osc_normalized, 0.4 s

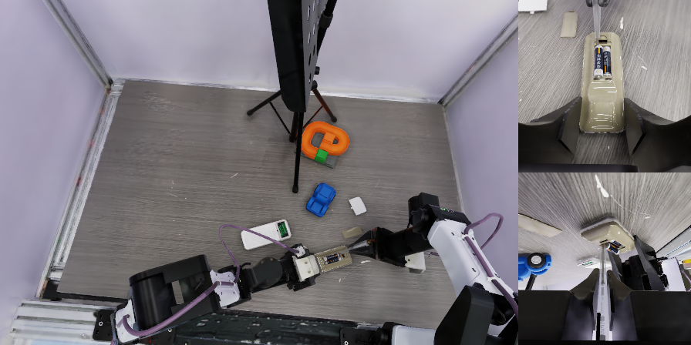R 219 -237 68, -11 47 -88, -98 11 18, 10. L 182 -137 18, 33 -90 -28, -94 -34 0, 49. Camera 61 6 892, 40 2 -92, 7 -100 1

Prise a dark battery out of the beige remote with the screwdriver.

[-0.014, 0.004, 0.052, -0.078, -0.025, 0.019, 1.00, -0.002, -0.001, 0.000, 0.000, 0.000, 0.000, 0.82]
